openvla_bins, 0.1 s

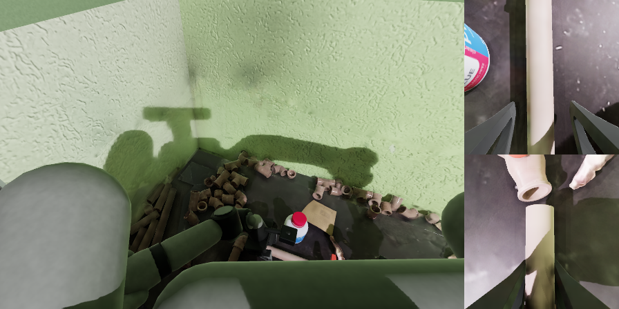R 379 378 556, -45 45 77, 62 -47 63, 25. L 119 296 643, 45 77 45, -37 62 -69, 54. Base. Camera 694, -1 -70 -71

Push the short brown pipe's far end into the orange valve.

128 128 129 128 128 128 0 128 129 130 128 128 128 156 128 128 128
